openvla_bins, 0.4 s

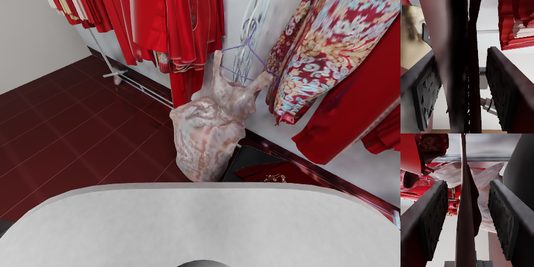R 555 362 551, -31 -78 54, 1 57 82, 30. L 263 290 604, 100 3 -3, -1 -57 -82, 30. Base. Camera 826, 0 -56 -83

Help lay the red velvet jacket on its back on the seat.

127 122 143 128 127 126 46 126 124 143 128 127 127 46 128 128 128
